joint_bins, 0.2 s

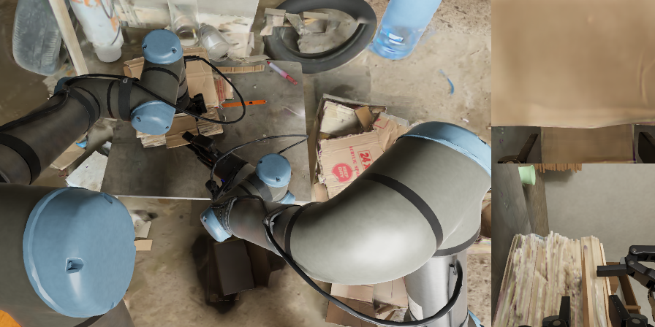R joints -43 -122 -112 -126 260 87, 552 159 118, 53 85 1, -5 1 100, 38. L joints -90 -107 -103 -52 94 -17, 600 189 134, 17 6 -98, 30 -95 0, 87. Camera 35 -30 923, 50 3 -87, 8 -100 1

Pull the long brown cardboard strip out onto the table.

128 127 129 127 128 128 111 128 127 129 128 128 128 254
